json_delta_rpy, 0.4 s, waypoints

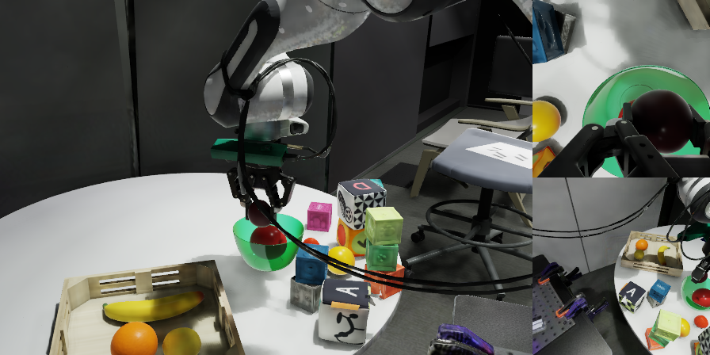R 574 -350 126, 0 0 -100, 100 -2 0, 50. Camera 234 547 570, 32 -88 -35, -94 -34 0

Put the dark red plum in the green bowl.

{"arm": {"position": {"x": -4.8, "y": -1.4, "z": -21.2}, "rotation": {"roll": 0.0, "pitch": 0.0, "yaw": 4.8}, "grip": 0.11}}
